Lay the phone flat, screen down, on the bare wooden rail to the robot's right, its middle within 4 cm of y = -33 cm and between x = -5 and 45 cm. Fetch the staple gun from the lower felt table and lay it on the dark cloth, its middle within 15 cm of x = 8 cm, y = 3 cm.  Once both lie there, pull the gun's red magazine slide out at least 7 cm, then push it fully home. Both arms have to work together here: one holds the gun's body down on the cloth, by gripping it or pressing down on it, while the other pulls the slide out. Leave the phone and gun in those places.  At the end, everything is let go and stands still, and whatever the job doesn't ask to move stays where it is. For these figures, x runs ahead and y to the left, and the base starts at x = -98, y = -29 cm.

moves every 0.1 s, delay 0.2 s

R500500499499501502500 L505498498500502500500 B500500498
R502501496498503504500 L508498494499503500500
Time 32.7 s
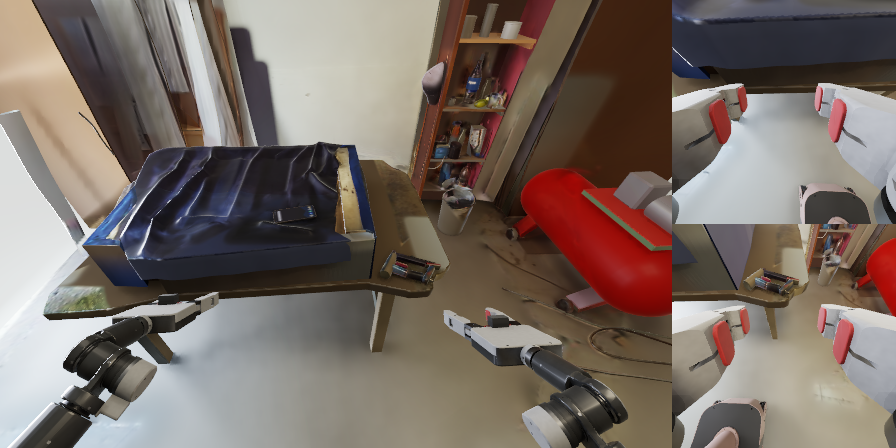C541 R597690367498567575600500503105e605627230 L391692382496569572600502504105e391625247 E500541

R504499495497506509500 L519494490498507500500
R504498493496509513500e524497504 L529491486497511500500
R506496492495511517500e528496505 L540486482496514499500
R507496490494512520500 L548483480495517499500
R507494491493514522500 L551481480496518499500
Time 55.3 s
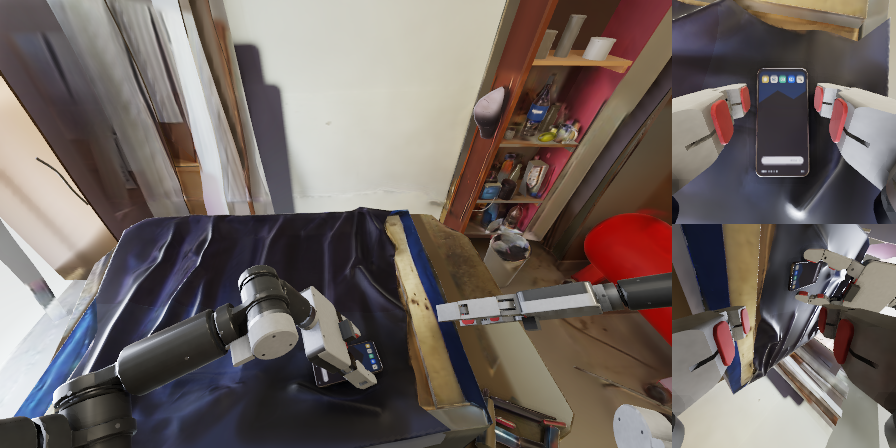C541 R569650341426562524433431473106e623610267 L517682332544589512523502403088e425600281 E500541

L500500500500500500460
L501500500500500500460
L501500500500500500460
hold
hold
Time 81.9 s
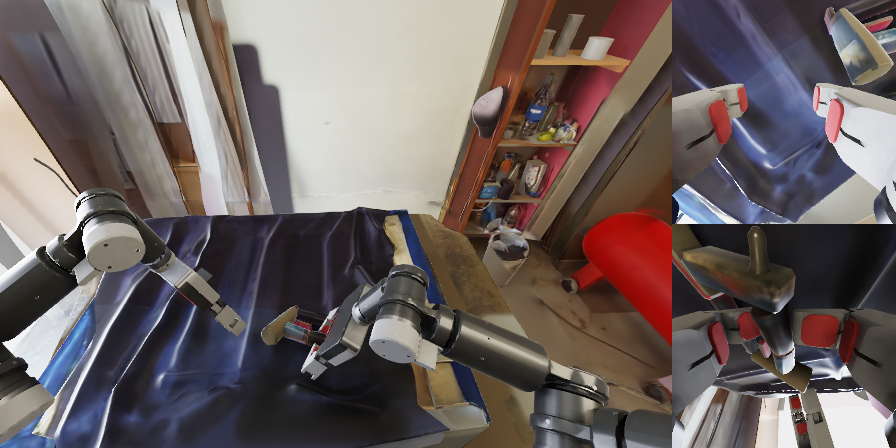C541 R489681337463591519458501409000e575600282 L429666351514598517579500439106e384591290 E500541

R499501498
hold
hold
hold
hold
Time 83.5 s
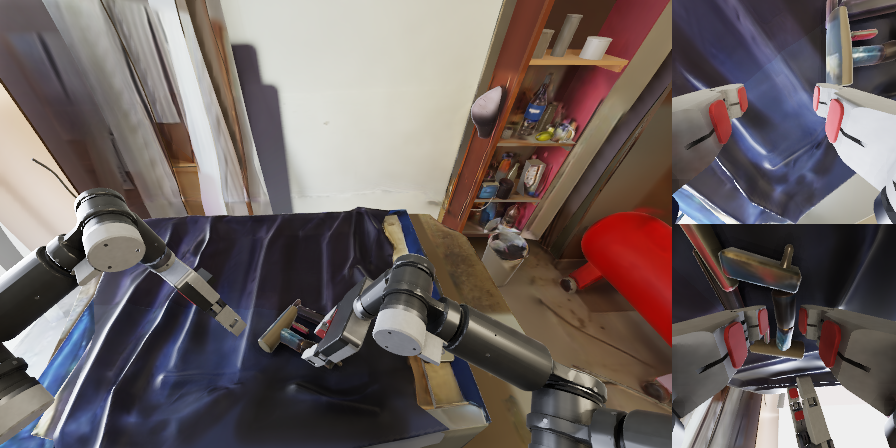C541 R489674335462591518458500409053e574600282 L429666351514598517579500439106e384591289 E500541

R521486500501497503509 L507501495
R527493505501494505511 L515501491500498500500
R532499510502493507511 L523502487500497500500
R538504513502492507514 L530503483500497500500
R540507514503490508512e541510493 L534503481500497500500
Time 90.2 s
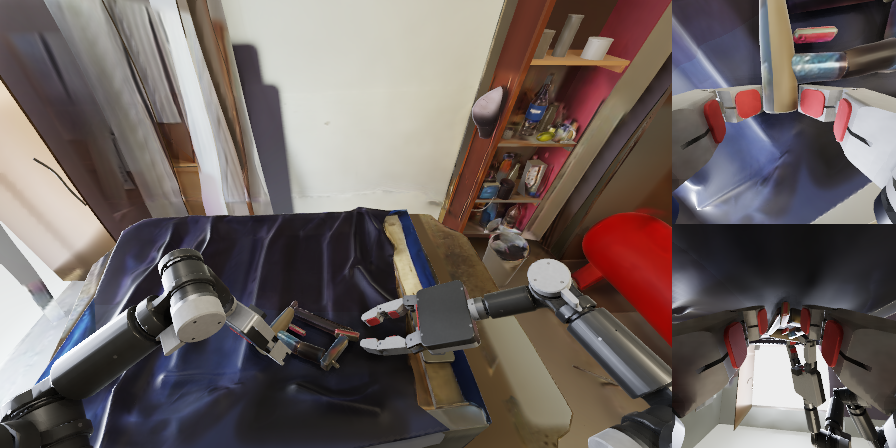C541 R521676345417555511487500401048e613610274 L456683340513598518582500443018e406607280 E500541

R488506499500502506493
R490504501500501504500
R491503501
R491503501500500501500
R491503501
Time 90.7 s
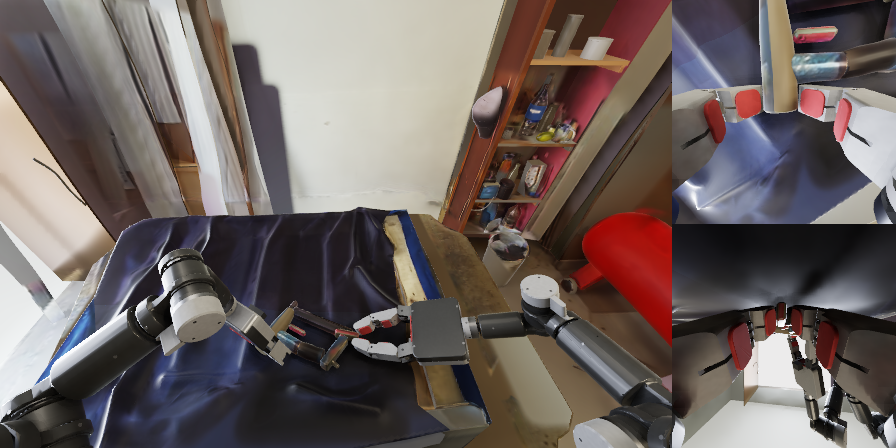C541 R515680344411543515483499401029e609610275 L456683340512598518582500443018e406607280 E500541

R493502501500500501500
R496501501e496493508
R498500500500500501486
R499501500500499500483
R500500500501499500496
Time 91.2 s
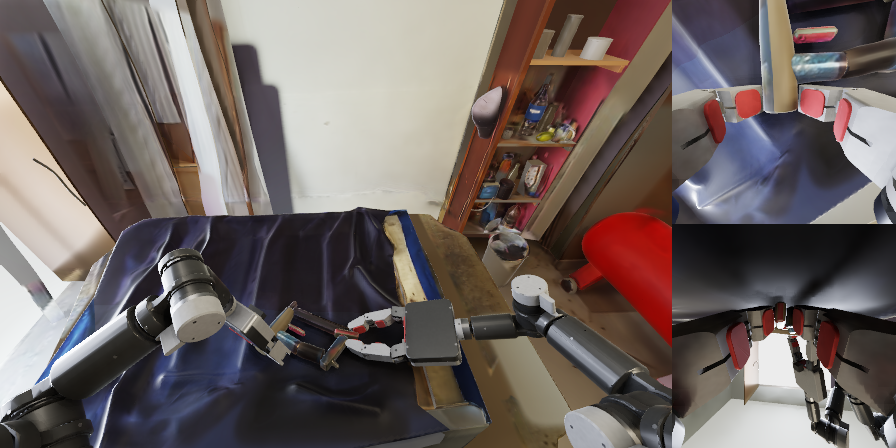C541 R511681345410541515483499401024e606608278 L456683340512598518582500443018e406607280 E500541

R500499500501500500493e500503497
R501500500
R502500499500500500505
R504500498
R506500497500500500506
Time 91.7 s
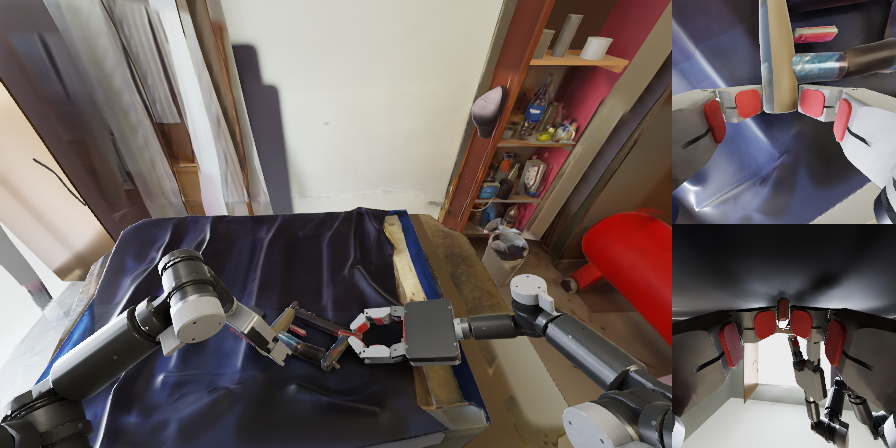C541 R511681345410541515484500401004e606607278 L457684339513598518582500443018e406607280 E500541

R511500496
R515501494501500500506
R516501493
R516501493500500500506
R517501493
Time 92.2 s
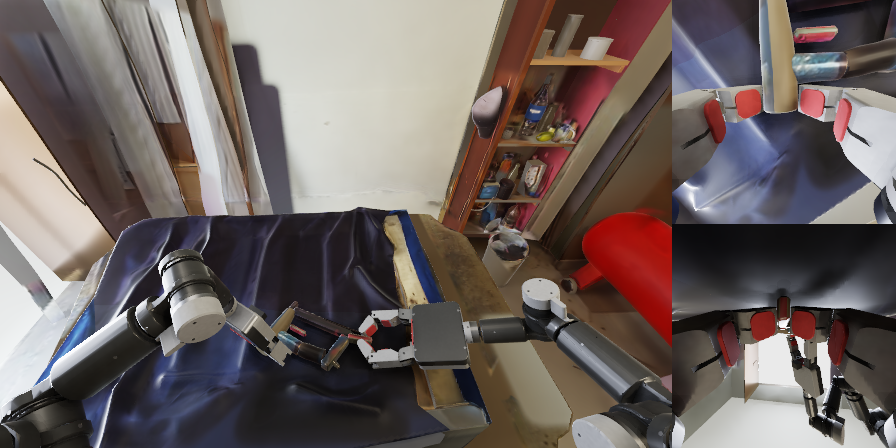C541 R516681342410541515484500401002e610610274 L457684339513598518582500443018e406607280 E500541

R517501493501500499506
R516501493
R516500492501500500506
R516500493
R517501493500500500506
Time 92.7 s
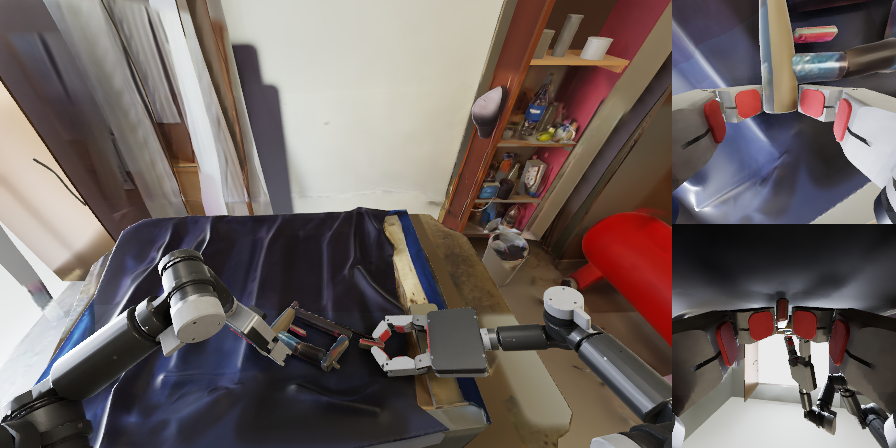C541 R525681338410541515483500401004e615612269 L457684339513598518582500443018e406607280 E500541

R516501494500500500520
R514501495500499499522
R514499495500500499509
R516498494
R516499493
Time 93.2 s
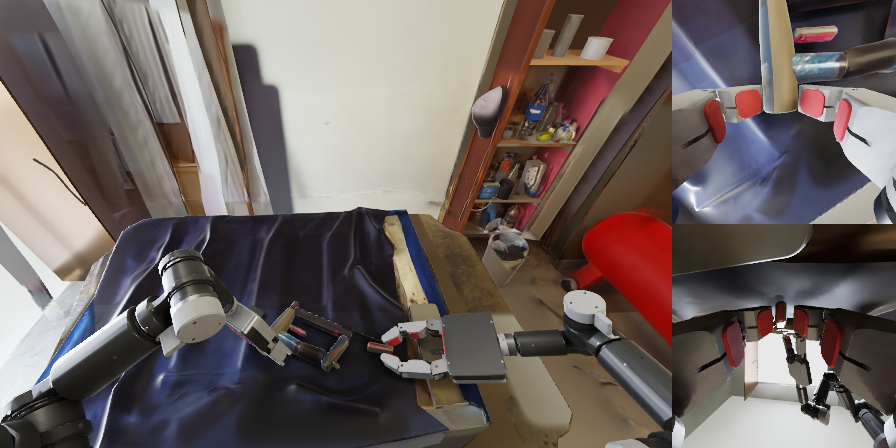C541 R533680335410541515484500401025e619612267 L457684339513598518582500443018e406607280 E500541

R515499494
R511500496500500500482
R507501497500500500482
R503501499
R501500500500500500505
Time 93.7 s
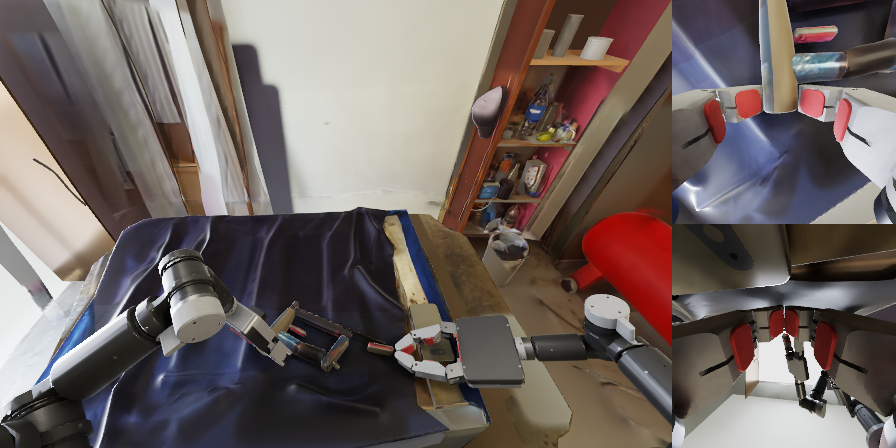C541 R540679333410541515483500401005e623612264 L457684339513598518582500443018e406607280 E500541

R500500499500499500505
hold
R500500500501500499505e497503498
Re497503497
hold
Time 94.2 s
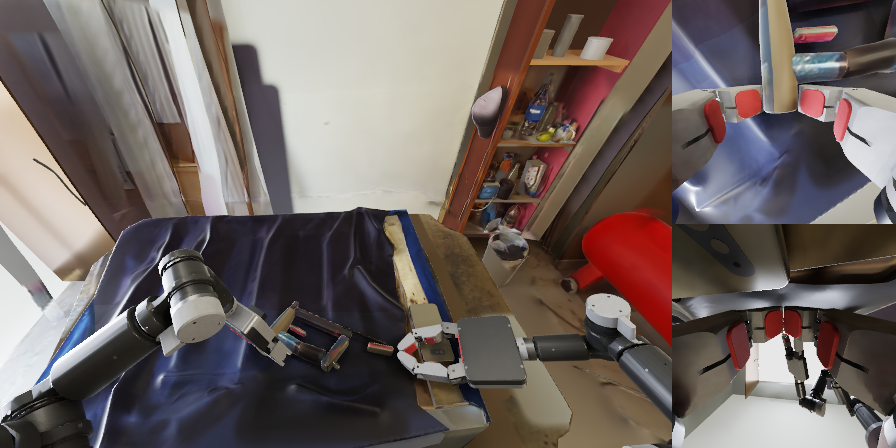C541 R541679333410541515484500401005e623612264 L457684339513598518582500443018e406607280 E500541

hold
hold
hold
R498501502
R495501503
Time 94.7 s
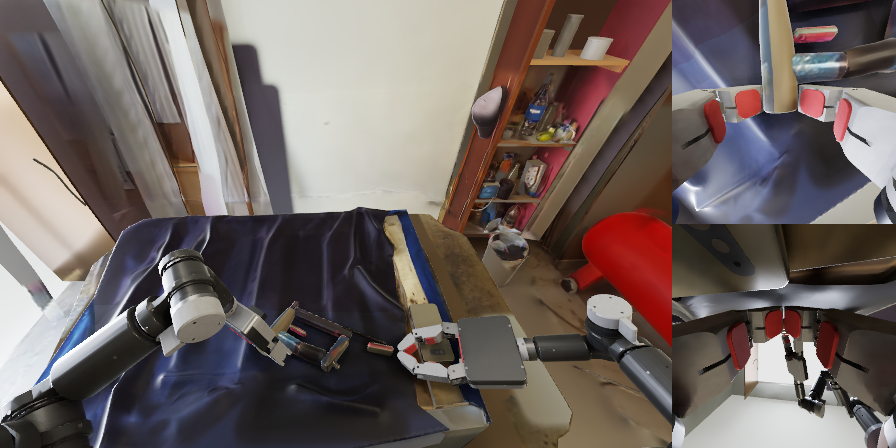C541 R541679332410541515484501401005e623613264 L457684339513598518582500443018e406607280 E500541

R488500506
R482500508
R478500509
R475501511
R474500512
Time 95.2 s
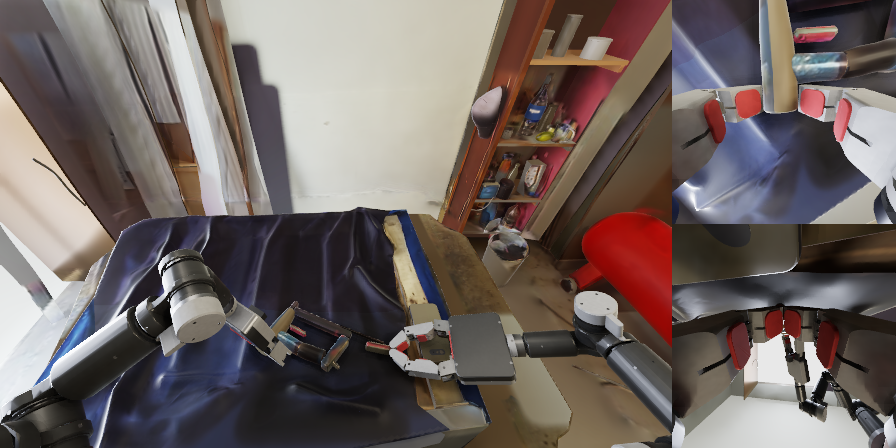C541 R535680335410541515484501401005e619613266 L456684339513598518582500443018e406607280 E500541

R475500511
R475500511
R476500510
R480500508
R484500507
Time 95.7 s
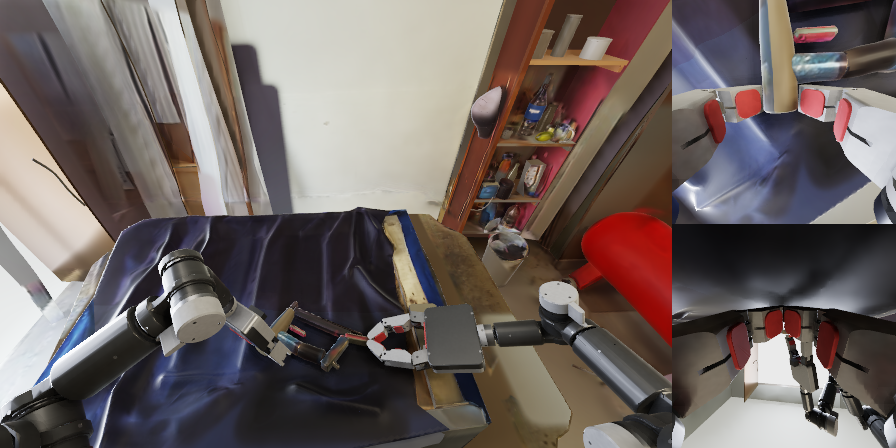C541 R522680341410541515484500401005e612611272 L456684339513598518582500443018e406607280 E500541

R488499505
R491499504
R493500503
R494499502
R495499502
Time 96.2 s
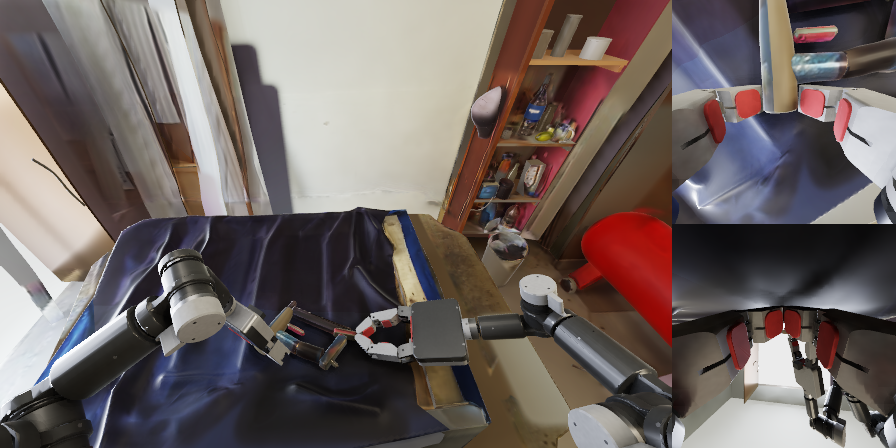C541 R515680345410541515484501401005e608608277 L455684340512598518583501444018e406607280 E500541

R496500501
R498499500
hold
hold
hold
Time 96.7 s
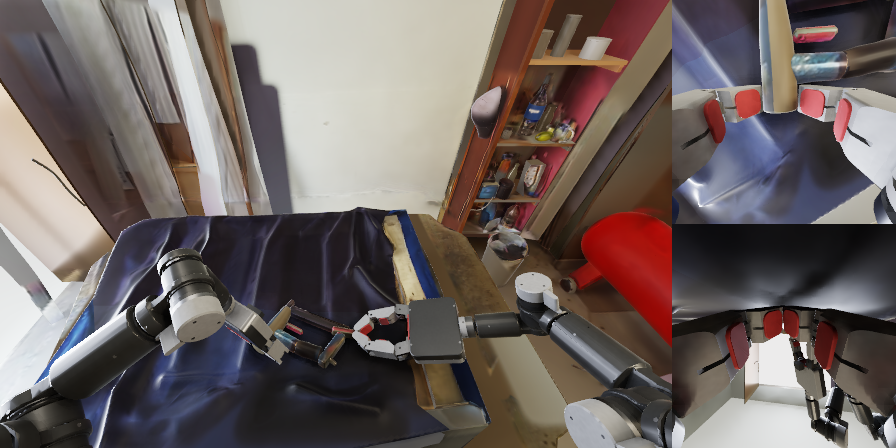C541 R514680346410542516483501401005e607607278 L454684340511598519583501445018e406607280 E500541

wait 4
R500500499 L501498499500501500504
R502499498 L501497499
R505498497 L500497499500501500514
R509498496 L500497499500501500508
R511494496500500500516 L500496499500501500522
R513490496500500500516 L500497499500501500516
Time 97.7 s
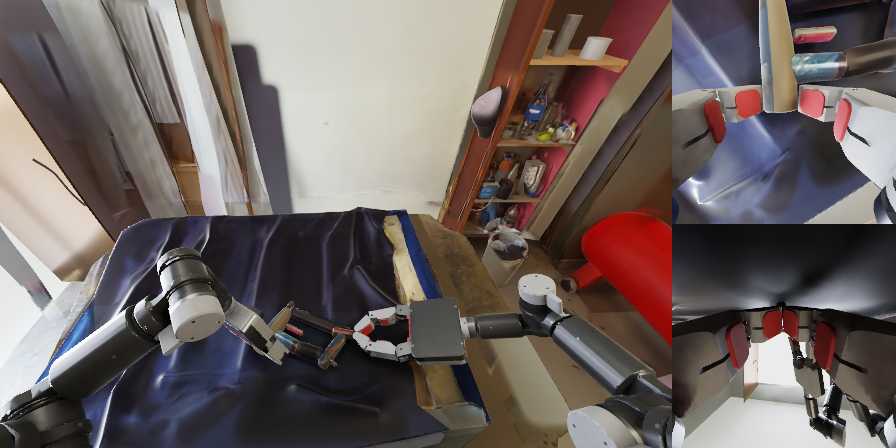C541 R515679345410541515484501401005e608608276 L455683339511598518583501444022e406607280 E500541

R512484497500500500540 L500496499500501500522
R511479499500500500537 L500495499500501500520
R510478500500500500540 L500492499501501500523
R508479501500500500535 L499490498501501500520
R506486501500500500527 L499492499500501500507
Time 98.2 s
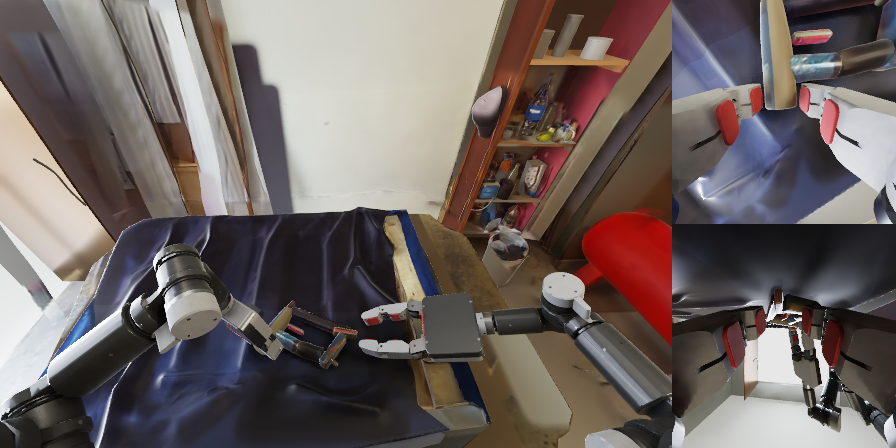C541 R521671343410541515484500401069e613612271 L455680339512598518583500444062e406606281 E500541

R504491501501500500514 L498493500
R501496500 L496488499500500500510
L494483499500500500511
L492477499500501500514
L491472499500501500512
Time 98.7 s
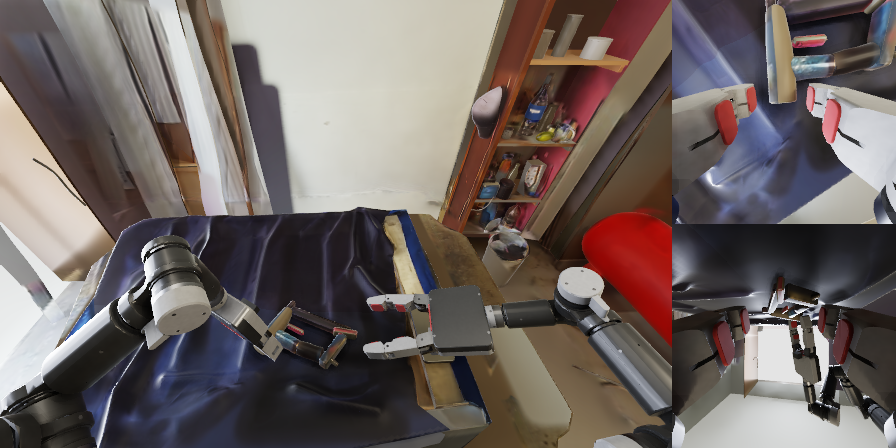C541 R523665343410540515484501401106e615612269 L453674338512598518583501444083e406605282 E500541

L493475499501501500512e505494505
L494480499501501500508e505495503
L497487499500501499505
L498491500
L499496500
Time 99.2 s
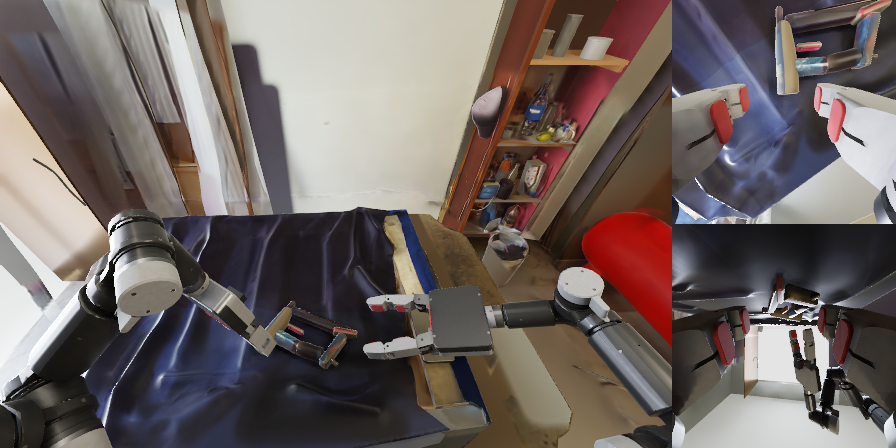C541 R523665343410540515484501401106e615612269 L449662337512598518583500444105e407601285 E500541

hold
hold
hold
hold
hold
hold
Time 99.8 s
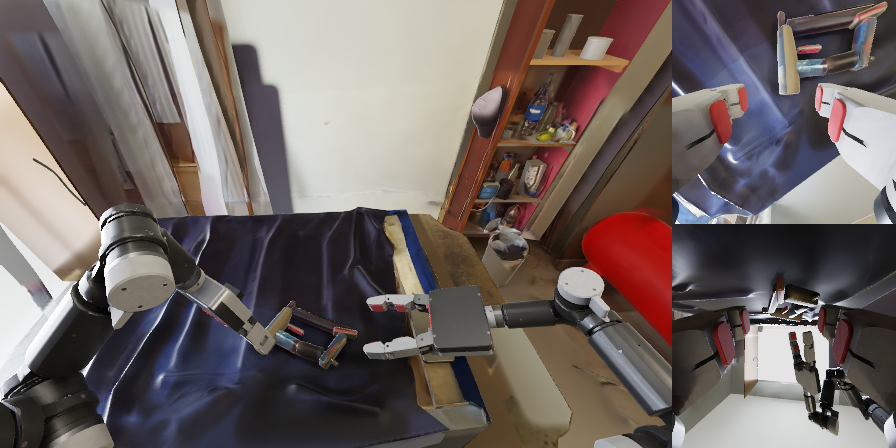C541 R523665343410540515484501401106e615612269 L448661337512597519583500444106e407601285 E500541

hold
hold
hold
hold
hold
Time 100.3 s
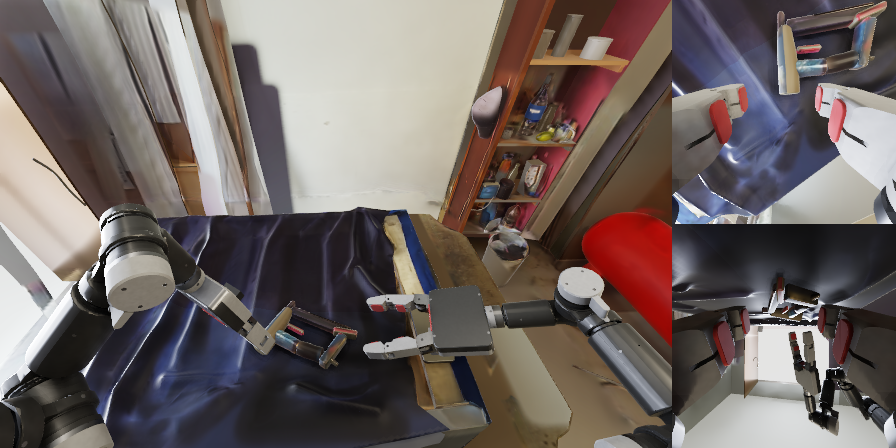C541 R523665343410540515484501401106e615612269 L448661337512597519583500444106e407601285 E500541

hold
hold
hold
hold
hold
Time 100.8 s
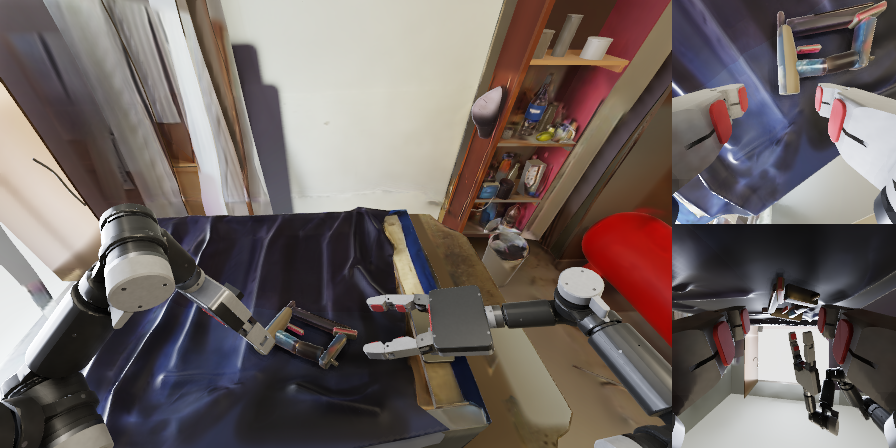C541 R523665343410540515484501401106e615612269 L448661337512597519583500444106e407601285 E500541

done
